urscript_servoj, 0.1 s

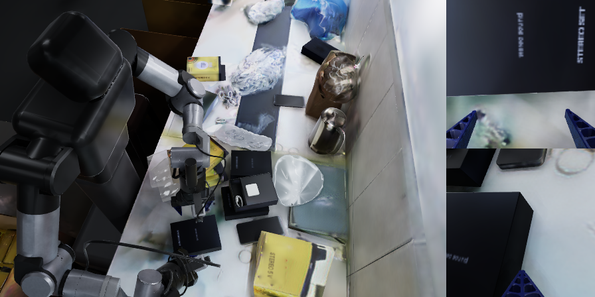R joints -6 -41 7 -88 -84 60 -132, 352 -223 42, 36 65 -67, 59 -72 -37, 0. L joints -55 19 -59 -93 50 81 79, 293 -76 75, 3 -30 -95, -90 -41 10, 89. Camera 491 -474 1159, -11 54 -84, 98 21 0
servoj([-0.1002, -0.7117, 0.1151, -1.5333, -1.4684, 1.0472, -2.3103]) # right
rq_move(255) # right
servoj([-0.9557, 0.3286, -1.0341, -1.6315, 0.8689, 1.4072, 1.3778]) # left
rq_move(36) # left

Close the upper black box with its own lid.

servoj([-0.9708, 0.3179, -1.0629, -1.6242, 0.8713, 1.4065, 1.3493]) # left
rq_move(34) # left
